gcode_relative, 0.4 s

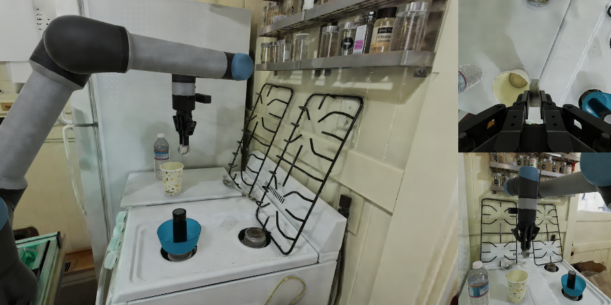R 490 217 254, 0 0 -100, 14 -99 0, 14. Camera 234 -558 478, 47 83 -31, 88 -48 5

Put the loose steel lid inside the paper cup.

G91 G1 X-31.6 Y43.0 Z-28.7 A0.0 B-0.1 C6.6 S0.1
